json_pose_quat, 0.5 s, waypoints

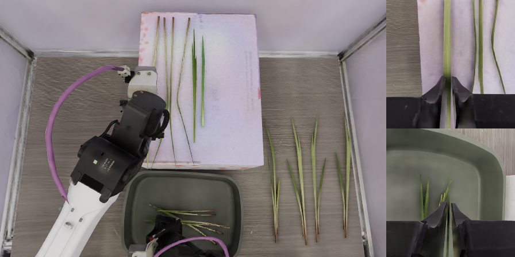R 192 85 81, 35 73 -59, 87 -1 49, 5. L 458 89 253, 68 -3 -74, -3 -100 1, 5. Camera 298 -5 851, 21 -2 -98, -1 -100 2
{"right": {"position": [0.192, 0.085, 0.081], "rotation": [0.105, -0.559, -0.696, -0.439], "gripper": 0.005}, "left": {"position": [0.458, 0.089, 0.253], "rotation": [0.011, 0.931, -0.013, 0.363], "gripper": 0.005}}

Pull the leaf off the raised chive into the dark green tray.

{"right": {"position": [0.192, 0.085, 0.080], "gripper": 0.002}, "left": {"position": [0.457, 0.095, 0.254], "rotation": [-0.001, 0.932, -0.004, 0.363], "gripper": 0.002}}
